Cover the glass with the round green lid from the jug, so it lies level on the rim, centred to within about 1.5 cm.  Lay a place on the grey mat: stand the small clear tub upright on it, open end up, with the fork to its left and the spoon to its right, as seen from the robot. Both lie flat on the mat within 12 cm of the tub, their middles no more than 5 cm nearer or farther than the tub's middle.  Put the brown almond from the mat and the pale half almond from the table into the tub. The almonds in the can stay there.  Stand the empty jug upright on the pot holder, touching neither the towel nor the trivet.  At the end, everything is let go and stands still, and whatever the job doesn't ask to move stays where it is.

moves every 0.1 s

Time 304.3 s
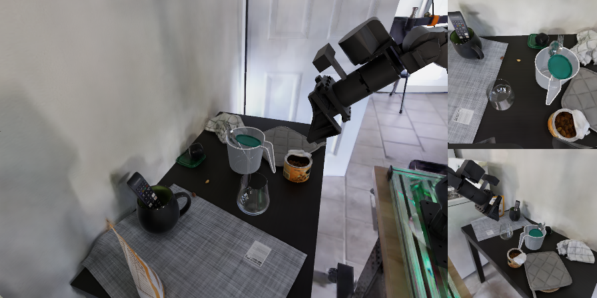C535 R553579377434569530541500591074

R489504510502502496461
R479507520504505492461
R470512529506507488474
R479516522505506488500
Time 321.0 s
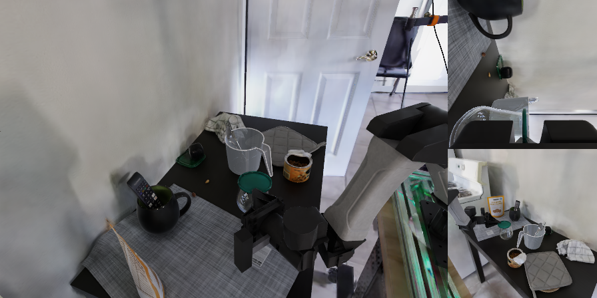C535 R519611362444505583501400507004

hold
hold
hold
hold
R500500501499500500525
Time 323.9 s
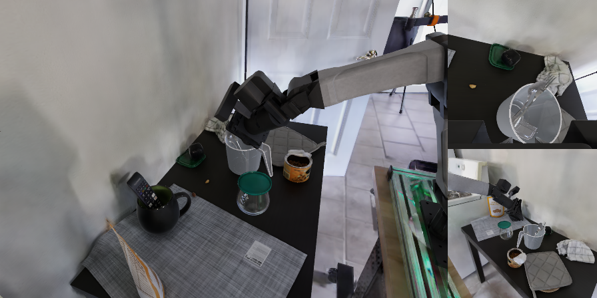C535 R518596401458561567545450574029

R497505528482501506500
R497508520485500504500
R498510523483501505500
R498511524481501506500
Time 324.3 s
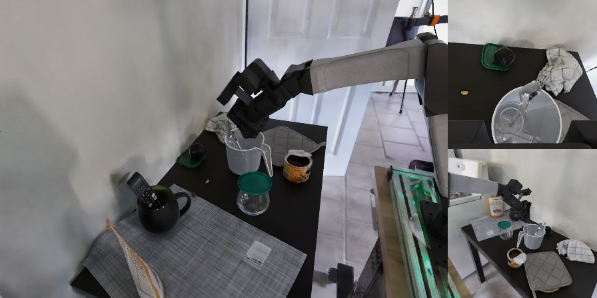C535 R518599411458569558552466578029

R495506516485500505500
R494511513485501506500
R494515508485501505500
R492516506485500505500
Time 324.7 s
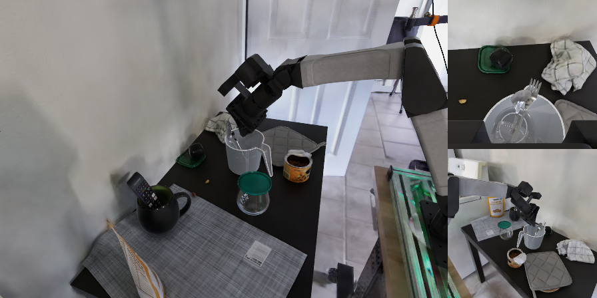C535 R516603417456575549557481580029

R492517503487500504500
R495514502489501504500
R495510501492501504500
R494506500494500504500
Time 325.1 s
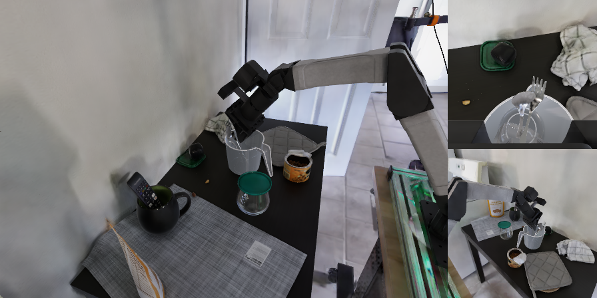C535 R515609419455579541560492580029

R493504501495499504500
R493503503496500503500
R494503504496500503500
R496503504496500503500
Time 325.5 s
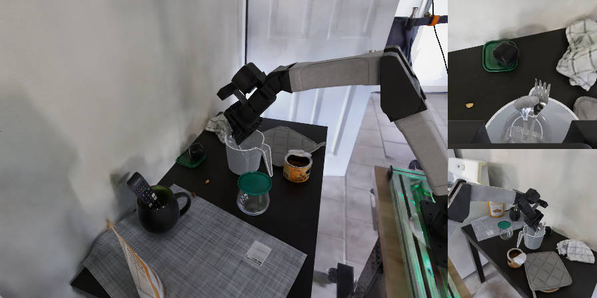C535 R514612419453580537561498580029

R498502502497500502500
R498500501
R498497501
R497496501
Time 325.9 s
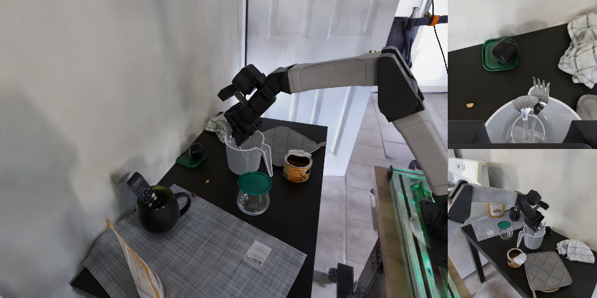C535 R514613419453581536561501579029

R498495502
R498495502
R499497501
R499498501
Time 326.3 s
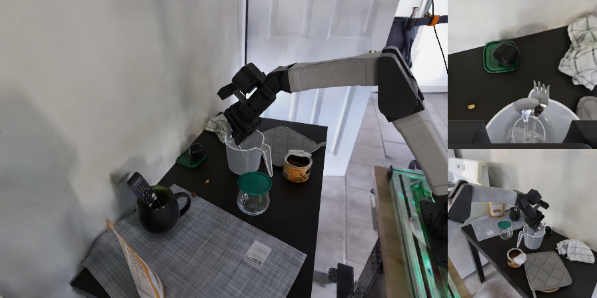C535 R513612419452580536561501579029

hold
hold
hold
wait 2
R499509502501499500489
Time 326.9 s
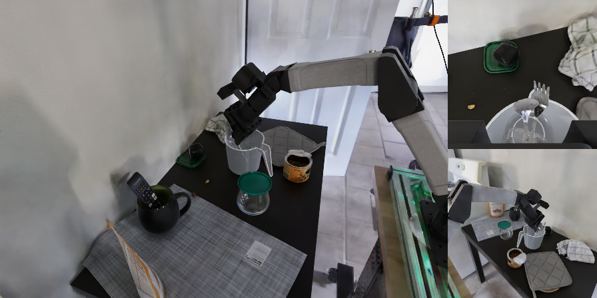C535 R513612420452580536561501579024

R497516504501500500489
R496519505
R496523505
R497522505
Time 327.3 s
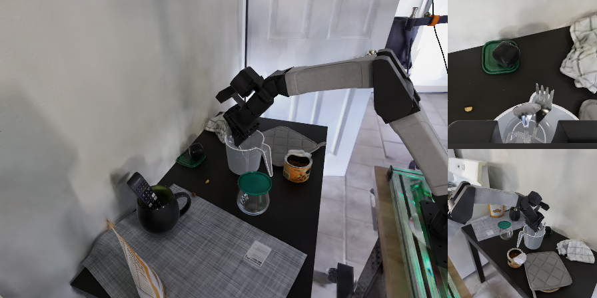C535 R512616420452580536560501580017

R497519505
R497515505
R497513505
R496513505
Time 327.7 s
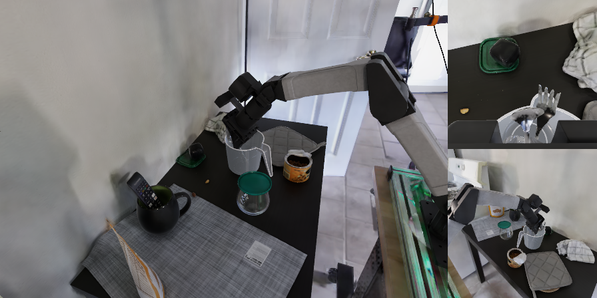C535 R511619421452580536560500580017

R496513506
R496512505
R497507505
R497501505
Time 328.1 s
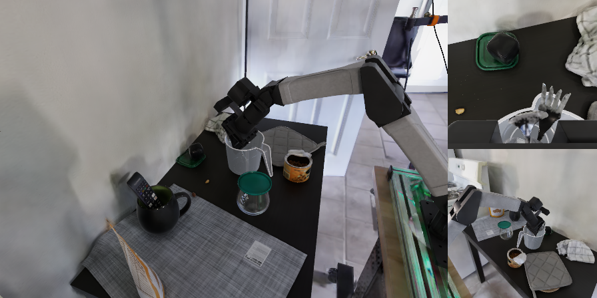C535 R511623421454581535560500580017

R496498505
R496498505502500503500
R496498505
R497499504
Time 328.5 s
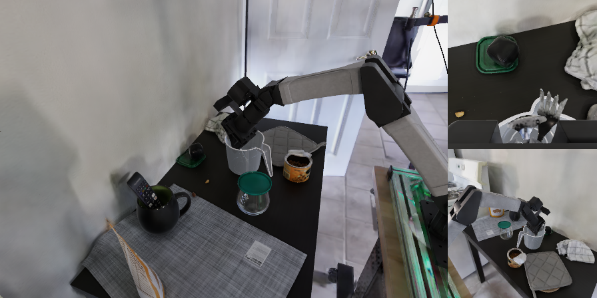C535 R510622422452580536560500580017

hold
hold
R502503498
R503503498
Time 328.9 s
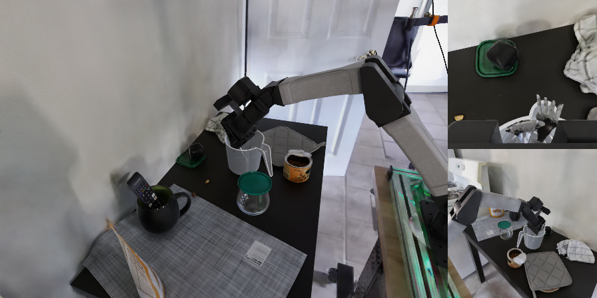C535 R509622423451579537560500580017

R503502498
R501499498
R501498499
R501498499
R500498499
R501498499
R500497500
R500497500
R500497500
R500497500
R500497500
R500497500
R500497500
R500497500
R500497500
R500497500500500500495
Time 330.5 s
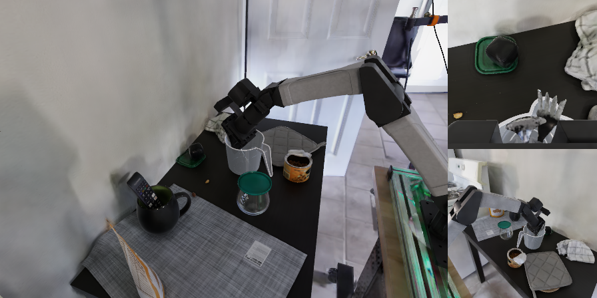C535 R510623423452580536560500580016

R500497500500500500495
R500497500500500500493
R499497500500500500495
R499497500500500500495
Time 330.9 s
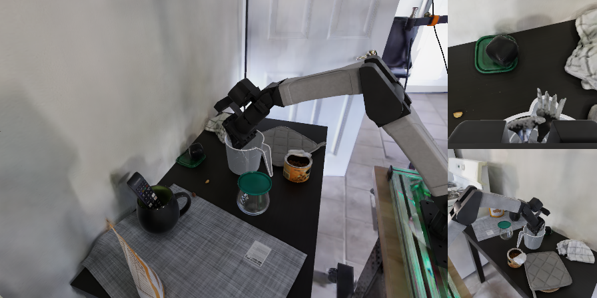C535 R510623422452580536560500580009

R499497500500500500495
R498498501500500501495
R498498501500500501495
R498499501501500501505
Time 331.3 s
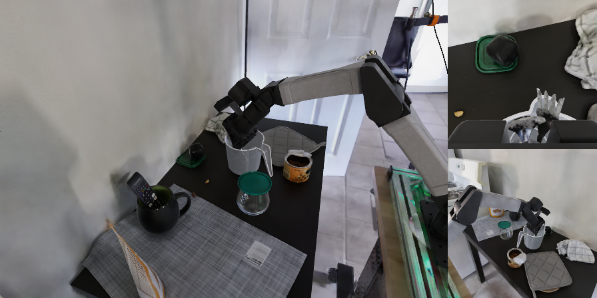C535 R510623422452580535560501580009

R498499501
hold
hold
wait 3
R495489504
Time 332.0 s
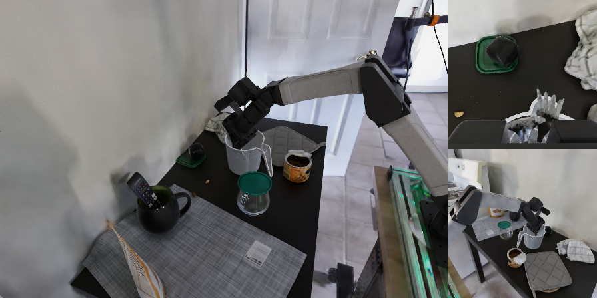C535 R510622422452580536560501580009

R491478506
R489465507501500501500
R492465505501500500500
R503473498500499497500
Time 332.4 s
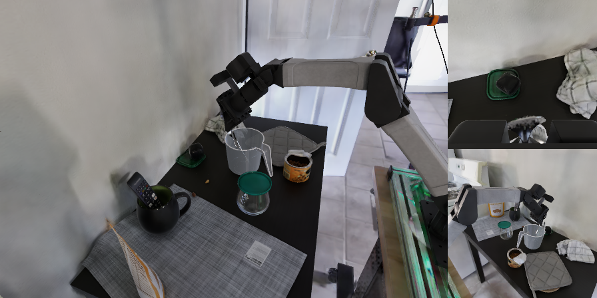C535 R503602427443571541560501580009

R512481492500499495500
R516481490500499494500
R517468490503499497500
R514447488506498501500
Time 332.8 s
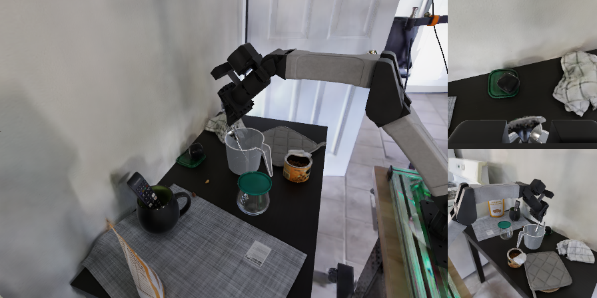C535 R506597426445572541559500581009

R511431485509498505500
R506443472506498503500
R503465460503498500500
R502489453499498496500
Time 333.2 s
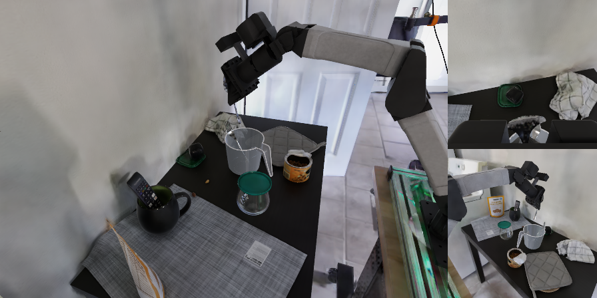C535 R506577418438564545557497582009

R504509450496499492500
R506519451494500490500
R508520453494501490500
R509516454494502491500
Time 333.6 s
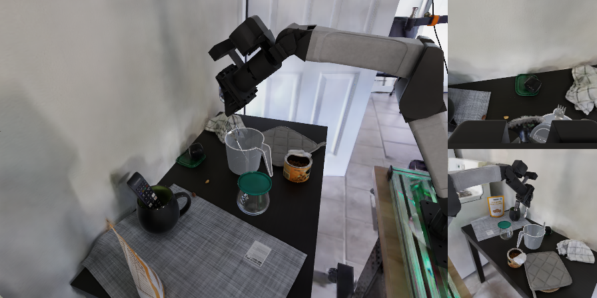C535 R504580403440569540553497585009

R509511453495502492500
R508508453495502493500
R509508453495502494500
R509511453495502493500
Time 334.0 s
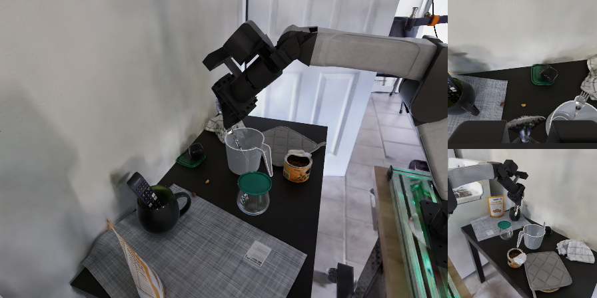C535 R503581388441572536551498586009

R510512454495503492500
R509512454495503492500
R509512454495503492500
R508511455496503492500
